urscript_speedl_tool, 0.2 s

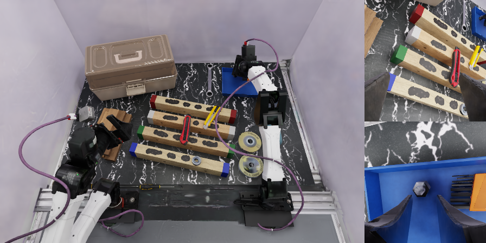R 282 906 829, 1 70 71, 98 15 -16, 33. L -235 694 379, 15 36 92, 85 -52 6, 91. Camera 947, -1 86 51, 100 2 0

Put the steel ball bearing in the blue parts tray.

speedl(in_tool([0.091, -0.019, -0.103, 0.05, 0.22, 0.01]), a=5) # right
rq_move(165) # right
speedl(in_tool([0.000, 0.000, 0.000, 0.00, 0.00, 0.00]), a=5) # left
rq_move(0) # left
